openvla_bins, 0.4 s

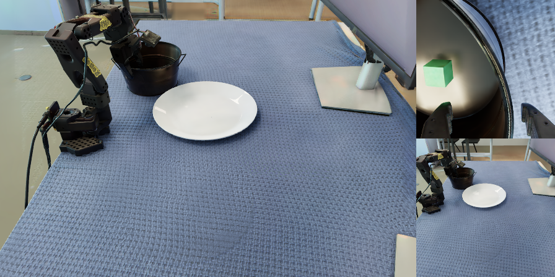R -181 -166 825, 9 68 73, -36 71 -61, 41. Camera 461, -2 -78 -63

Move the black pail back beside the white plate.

121 106 91 154 133 118 93
